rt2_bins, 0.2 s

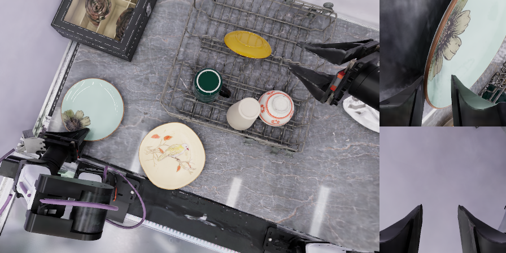R 374 -43 421, 43 78 -45, -65 -8 -76, 39. L 116 420 23, 72 11 -68, 68 2 73, 26. Camera 149 86 878, 11 4 -99, 32 -95 0

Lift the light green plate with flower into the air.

0 129 129 127 128 129 128 136 128 128 128 128 129 127 255
